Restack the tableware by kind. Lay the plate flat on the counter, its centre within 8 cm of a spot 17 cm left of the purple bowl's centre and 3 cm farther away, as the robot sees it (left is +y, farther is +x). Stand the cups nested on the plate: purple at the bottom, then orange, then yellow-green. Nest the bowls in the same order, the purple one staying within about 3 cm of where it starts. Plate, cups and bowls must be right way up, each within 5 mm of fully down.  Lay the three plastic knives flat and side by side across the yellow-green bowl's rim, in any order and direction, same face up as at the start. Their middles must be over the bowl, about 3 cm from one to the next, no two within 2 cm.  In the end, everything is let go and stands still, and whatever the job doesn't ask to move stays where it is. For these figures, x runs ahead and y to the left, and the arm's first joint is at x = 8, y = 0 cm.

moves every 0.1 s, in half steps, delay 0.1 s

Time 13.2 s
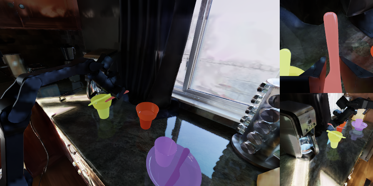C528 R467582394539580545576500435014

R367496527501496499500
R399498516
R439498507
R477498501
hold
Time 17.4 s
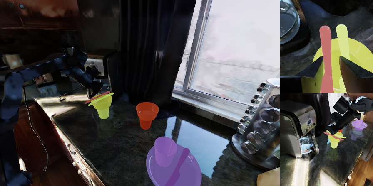C528 R445579398540579546575500434021

R595516449508534515500
R612520434511540518500
R621522418512544519500
R626526401514548521500
R625526384518552522500
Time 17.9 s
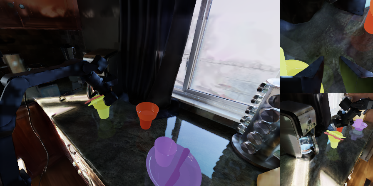C528 R471584382543582538548515414021

R620526369521556522500
R610526356521558522500
R598528348522558520500
R584528343525558517500
R568524340526558516500
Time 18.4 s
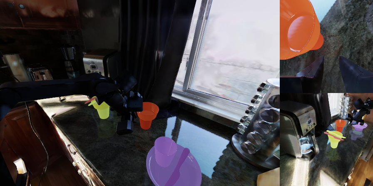C528 R499591347545584530496536407021

R551522343525556514500
R536520351525552512500
R522520363523548507500
R511516378522542506500
R504514395519536506500
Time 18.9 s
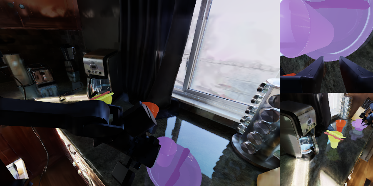C528 R510596310550583525452551429021

R499510415516530504500
R497510441511522502500
R496506466507512501500
R498502487
hold
